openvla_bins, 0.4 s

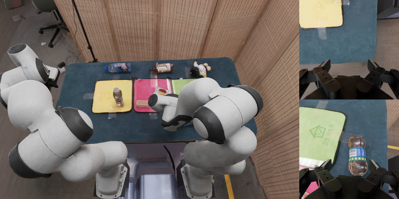R 199 103 1175, 56 30 77, 21 85 -49, 85. L -523 -33 1001, -1 51 86, -2 86 -51, 85. Camera 1161, 0 -50 -86

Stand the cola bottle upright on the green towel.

133 134 132 128 131 124 255 128 128 128 128 128 128 255
